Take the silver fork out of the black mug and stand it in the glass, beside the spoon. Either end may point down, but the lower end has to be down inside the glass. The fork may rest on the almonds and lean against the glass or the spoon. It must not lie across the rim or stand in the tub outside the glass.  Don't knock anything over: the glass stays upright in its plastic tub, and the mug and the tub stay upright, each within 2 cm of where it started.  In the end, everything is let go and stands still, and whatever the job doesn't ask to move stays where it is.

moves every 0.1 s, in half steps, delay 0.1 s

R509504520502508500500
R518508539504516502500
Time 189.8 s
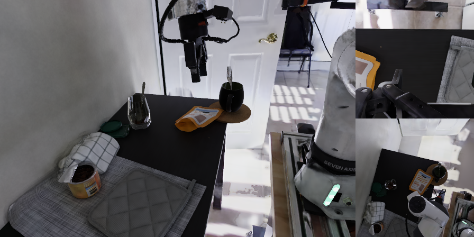C532 R512565399511597476469480407089e597457352

R538514580508534504500
R556522613512546503500
R570528638514556503500
R576530648516562501500
R576532652516564499500
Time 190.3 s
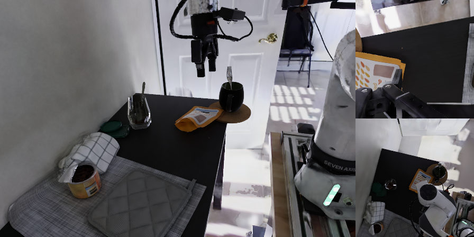C532 R521568418502598480446484417089e597457353

R577532654518566497500
R573532656518566495500
R573530660518566493500
R571530662516566491500
R573530666515566489500
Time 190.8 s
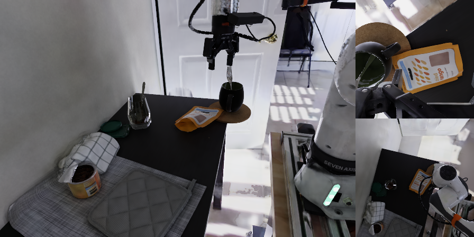C532 R535573445495599490417490445089e592457357

R569530660513564489500
R565530655513562489500
R549526626509550489500
R536520602508540492500
R518514567504526496500
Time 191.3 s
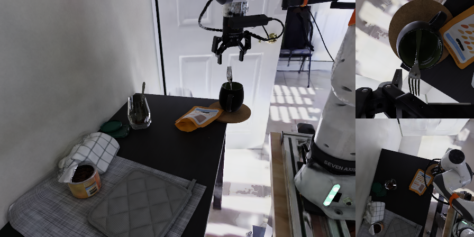C532 R548578468499600499403499476089e583458367

R504506542502516498500
R499502524502510500500
R499498516502506500500
R499496512
R499496512
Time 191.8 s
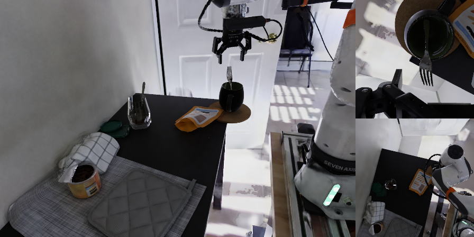C532 R548579472500600499402500481089e579459370

R499498510
R500500508
R502502506
R502502504
hold
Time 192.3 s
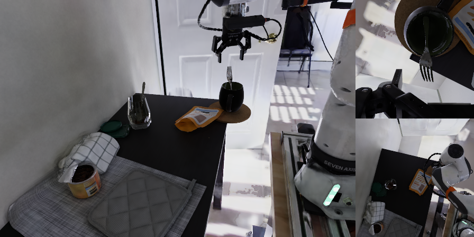C532 R548579474500600500402500482089e579459371

hold
hold
hold
R500514506500502500465
R503528512500504500465
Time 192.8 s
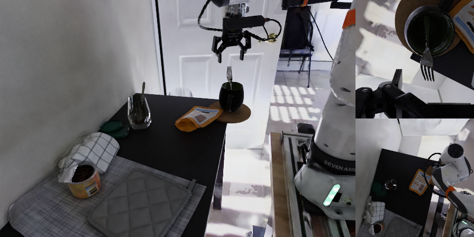C532 R548579474500600500402500483086e577460372

R505552520500506500468
R507570524500506500478
R507574522500504498489
R507572516
R505556510
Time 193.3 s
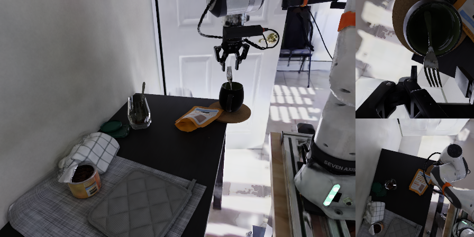C532 R549589477500600500401500488054e573462377

R500542506
R498526504
R496516502
R494508500
R494502500
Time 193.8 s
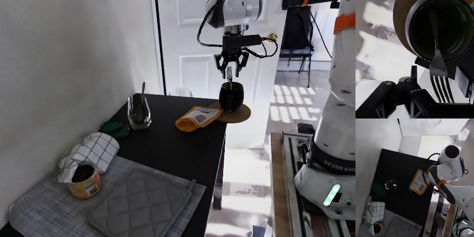C532 R550595478501600500401501489054e569464380

R494500500
R496500498
R496498498498496502460
R498496498498498502460
R498496498498498502460
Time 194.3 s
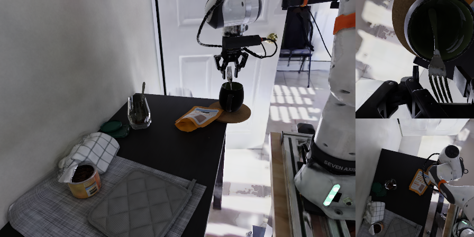C532 R549596478500600500401500487045e568464381

R500496498498500500461
R500496496498500500472
R500498496498500500478
R500498496498500500478
R500498496498500500478
R500498496
R500498496
R500498496
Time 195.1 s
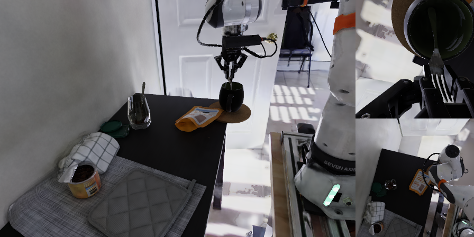C532 R549595478500600500401500487023e569464381

R500498496
R500498496
hold
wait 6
R502476496
R502454494
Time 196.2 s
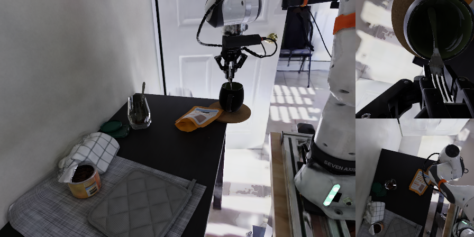C532 R549595478500600499401500487023e569464380

R502410494504500500490
R504376496508500500490
R506342500514502499490
R504324500518504501490
R496318496520500501490
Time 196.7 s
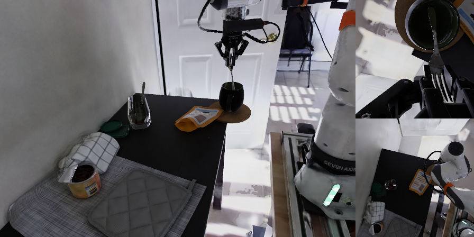C532 R549575478499600503401500485023e579460371

R486322493522498503490
R449344483522486503490
R412368473522474503490
R374414463518460501490
R349452458516452501490
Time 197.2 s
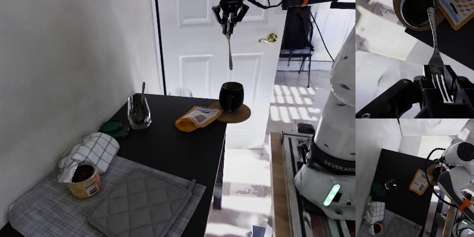C532 R542547475494599514403498476023e591457359

R339482459512446499490
R336498463512442499490
R332502469512442503490
R328504473512440505490
R324504476512440505490
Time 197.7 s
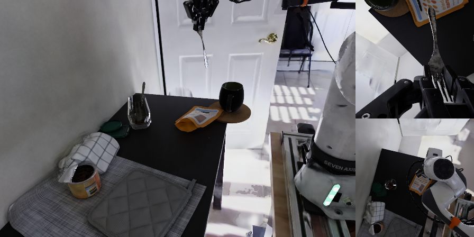C532 R513541463487598516417499444023e590456357

R323504478512440507490
R319504478510442507490
R317504478510442507490
R317504478510442507490
R315504480511440509490
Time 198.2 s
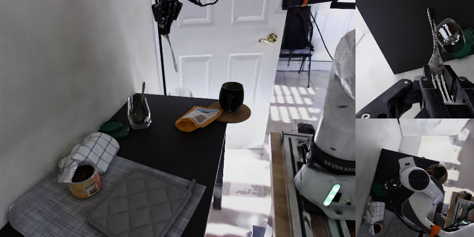C532 R482540453477596513445498417023e580457361

R315510480509442510490
R317516482509442510490
R353548494508456508490
R388578504508468506490
R431588516508484502490
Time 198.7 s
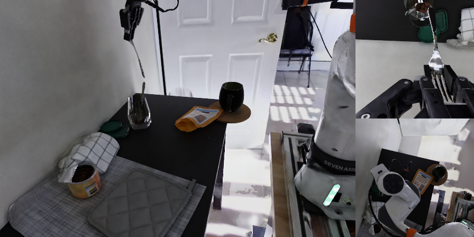C532 R454543445468595504477497403023e565460365

R457584520508492502490
R473554522506498502490
R479528517506500504490
R483510515506500506490
R485502513506500506490
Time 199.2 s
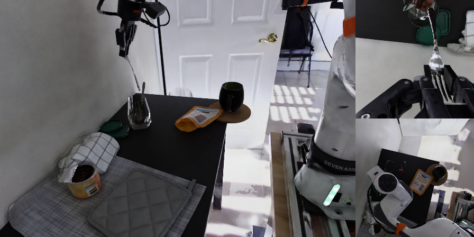C532 R449555446469595504482498402023e557464368

R485502513506500504490
R487502511504500504490
R488504509
R490506507
R492506504
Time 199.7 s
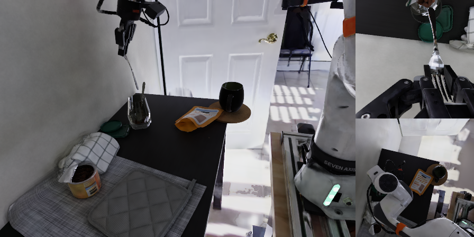C532 R447554447467594505482499402023e557464368

R496506502
hold
hold
R500496502
R500496502
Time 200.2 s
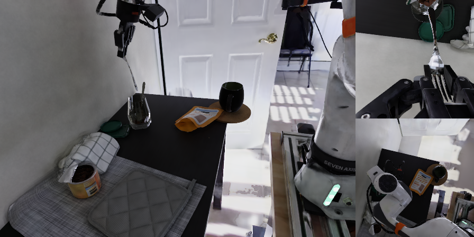C532 R447555447467594506482500402023e556464368

hold
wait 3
R498522498500500500490
R496542496500500502490
R492572496502500504490
R490596495502500508490
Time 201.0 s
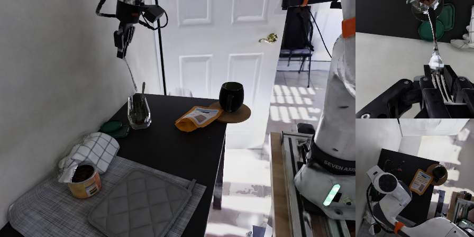C532 R446558447466594505482499402023e554465368

R492608492502500508490
R493610490502500506490
R498598492
R500588494
R502574498
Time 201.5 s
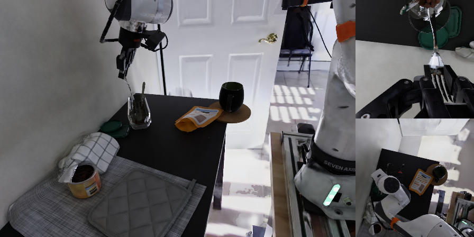C532 R443578446463593506483500402023e547469371

R504566500
R504550500
R506540500
R506526498
R504516496
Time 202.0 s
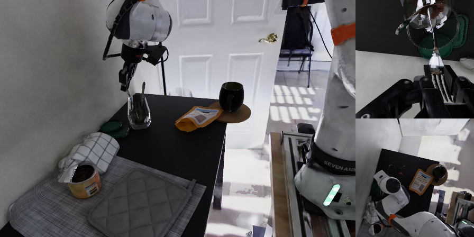C532 R443587447464593506483500402023e543472372

R504508496
R504502496
R506500496500500504531
R506500496500500504531
R508500496500500504531
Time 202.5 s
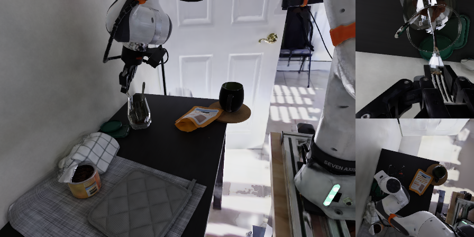C532 R443589447462592507483500402033e543473373

R508498496500500502521
R508480494500500500511
R508460494
R512424491
R520396491498500496500
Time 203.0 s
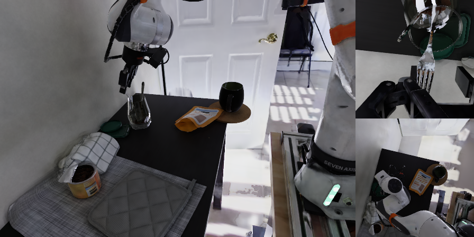C532 R443586447460592508483501402054e545471373

R529372488495502484536
R535356486493502474536
R529370488492504472532
R522392493495504474522
R514438499497506480513
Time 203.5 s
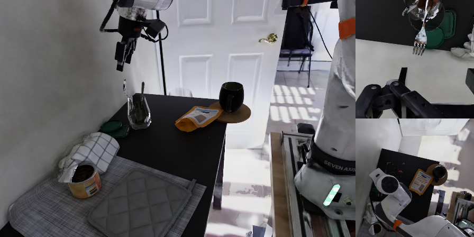C532 R446564445467594504485499401082e553466369

R508476504499506486500
R506500508501506488500
R506506508501504490500
R504506508501504490500
R504506508501506490500
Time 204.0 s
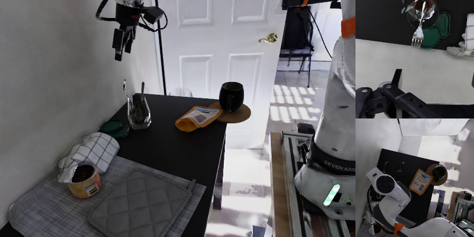C532 R448558445471596504484499401089e555465368

R500504508502504492500
R496502506
R496500506
R498500504
hold
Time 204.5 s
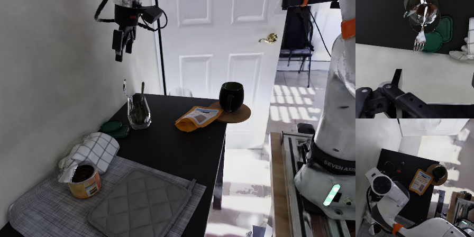C532 R448559445475597505482500402089e554465368

hold
hold
hold
hold
hold
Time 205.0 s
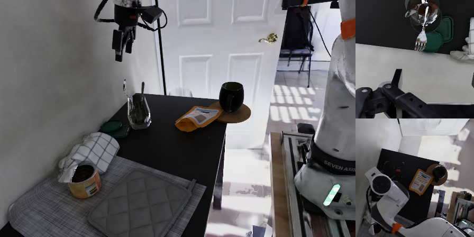C532 R448559446475597505482500402089e553465368

hold
hold
hold
hold
hold
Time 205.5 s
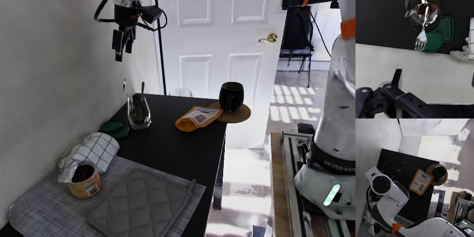C532 R448559446475597505482500402089e553465368

hold
hold
hold
hold
hold
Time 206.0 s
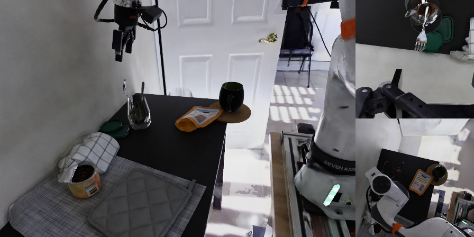C532 R448559446475597505482500402089e553465368

done
